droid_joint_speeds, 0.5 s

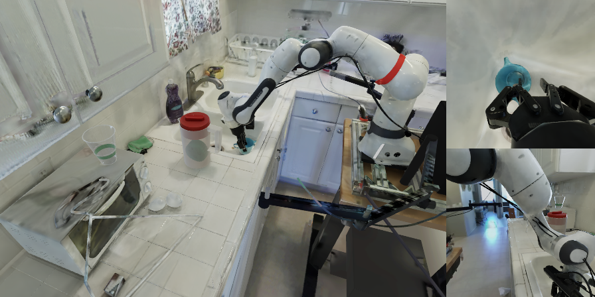R joints -13 71 9 -76 -24 127 -4, 590 -94 -130, -33 -13 -93, -23 97 -6, 54. Camera 321 1041 780, 26 -74 -62, -94 -33 0

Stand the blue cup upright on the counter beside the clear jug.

[0.00, 0.04, -0.01, 0.01, 0.00, 0.03, 0.00, 0.39]
